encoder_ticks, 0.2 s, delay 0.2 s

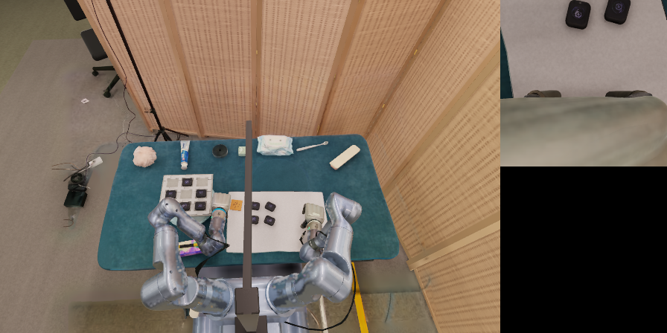R joints 63 -89 -15 -118 -5 100 -12, 337 -251 83, 12 46 -88, 97 -25 0, 54, tips -21 89 125, -35 131 145, -32 80 87, -47 77 77, -62 78 66. L joints -73 -96 -11 -107 -1 88 54, 391 96 95, -1 -17 -99, 99 -12 1, 47, tips 1 87 125, 17 129 143, 24 77 98, 36 78 78, 52 78 69. Camera -129 -8 1287, 53 -1 -85, -3 -100 -1
2766,1032,1881,700,1988,3183,1909,54,-21,89,125,-35,131,145,-32,80,87,-47,77,77,-62,78,66,1223,953,1926,831,2038,3046,2660,47,1,87,125,17,129,143,24,77,98,36,78,78,52,78,69

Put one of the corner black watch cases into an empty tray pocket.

2766,1032,1881,700,1988,3183,1909,61,-21,90,125,-35,131,145,-32,80,87,-47,77,77,-62,78,66,1155,830,1890,950,2010,3047,2686,55,1,87,124,17,130,143,24,77,98,36,78,78,52,78,69
